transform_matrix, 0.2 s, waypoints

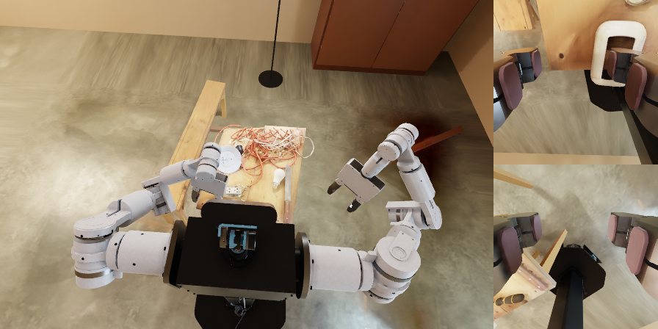R 374 -440 122, 4 1 -100, -71 -70 -4, 101. L 343 196 31, -7 16 -99, -25 -96 -13, 102. Camera -142 -23 1273, 50 3 -86, 8 -100 1
right matrix: 0.703 -0.710 0.041 0.374 -0.711 -0.703 0.015 -0.440 0.018 -0.039 -0.999 0.122; gripper: 0.101
left matrix: 0.965 -0.254 -0.068 0.343 -0.242 -0.958 0.156 0.196 -0.105 -0.134 -0.985 0.031; gripper: 0.102

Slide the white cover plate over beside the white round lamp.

right matrix: 0.703 -0.710 0.041 0.374 -0.711 -0.703 0.015 -0.442 0.018 -0.040 -0.999 0.120
left matrix: 0.963 -0.261 -0.063 0.349 -0.250 -0.957 0.146 0.200 -0.098 -0.125 -0.987 0.028
